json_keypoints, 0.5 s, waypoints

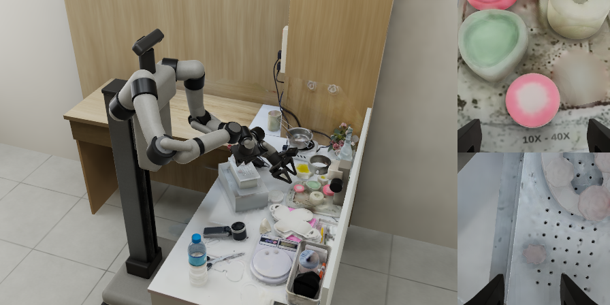R 359 26 200, -25 24 -94, 70 71 -1, 33. L 540 162 81, 74 -6 -67, -7 -100 1, 62. Camera 863 -1439 1310, -29 77 -56, 93 36 0
{"right": {"points": [389.8, -3.5, 312.4, 340.6, 6.5, 200.2, 378.0, 44.5, 199.9]}, "left": {"points": [451.0, 169.1, 161.4, 537.2, 120.8, 81.8, 543.1, 202.8, 80.9]}}

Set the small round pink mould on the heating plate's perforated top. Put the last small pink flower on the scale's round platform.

{"right": {"points": [388.9, -1.3, 296.9, 340.8, 8.2, 184.1, 378.5, 46.9, 184.2]}, "left": {"points": [463.4, 171.1, 140.6, 549.2, 123.4, 60.4, 555.4, 204.9, 60.3]}}
